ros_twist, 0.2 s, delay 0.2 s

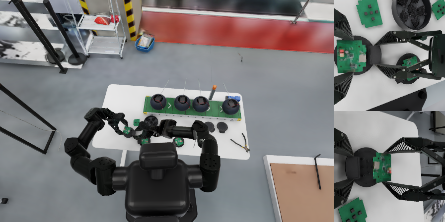R 417 196 13, 20 76 -61, 97 -25 0, 43. L 433 259 42, -17 -46 -87, -96 28 4, 60. Camera -147 -27 1395, 48 -2 -88, -2 -100 1

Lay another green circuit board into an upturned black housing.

right_twist: {linear: {x: 0.000, y: 0.000, z: 0.000}, angular: {x: 0.00, y: 0.01, z: 0.00}}
right_gripper: {position: 0.035}
left_twist: {linear: {x: -0.006, y: -0.016, z: -0.035}, angular: {x: 0.07, y: -0.06, z: 0.03}}
left_gripper: {position: 0.052}
